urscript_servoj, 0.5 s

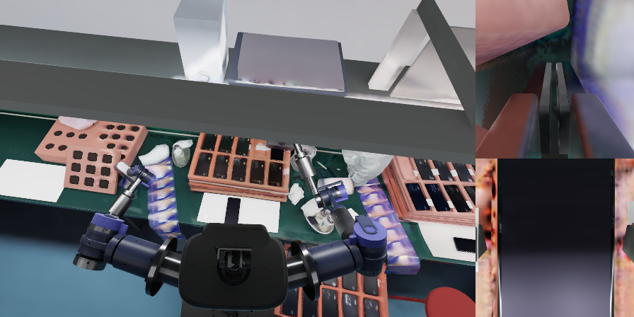R joints 147 -77 -105 -62 12 96 28, 699 -253 116, 39 -5 -92, -13 -99 0, 88. L joints 74 69 -78 -87 15 94 6, 533 665 30, 31 57 -76, -36 -67 -65, 3. Camera -172 8 1371, 53 -1 -85, 2 -100 3
servoj([2.5694, -1.3495, -1.8267, -1.0873, 0.2038, 1.6708, 0.4953]) # right
rq_move(7) # right
servoj([1.2948, 1.2031, -1.3586, -1.5153, 0.2633, 1.6422, 0.1021]) # left
rq_move(247) # left

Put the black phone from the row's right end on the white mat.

servoj([2.5690, -1.3496, -1.8292, -1.0861, 0.2046, 1.6684, 0.5009]) # right
rq_move(90) # right
servoj([1.2968, 1.2013, -1.3561, -1.5092, 0.2688, 1.6327, 0.0971]) # left
